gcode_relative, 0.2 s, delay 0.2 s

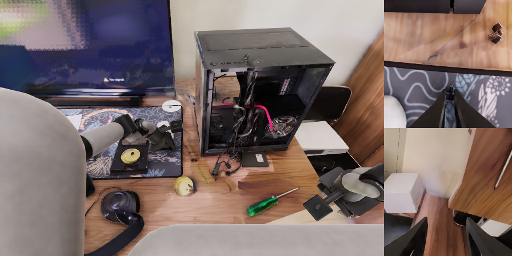R 279 -319 115, 8 -20 -98, 91 41 -1, 42. L 539 135 17, 6 -56 -83, -99 -11 0, 9. Base. Camera 64 60 616, 70 0 -71, 0 -100 0

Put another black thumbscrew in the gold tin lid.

T2 G91 G1 X-3.5 Y-3.6 Z11.8 A-0.8 B0.2 C-0.1 S1.1
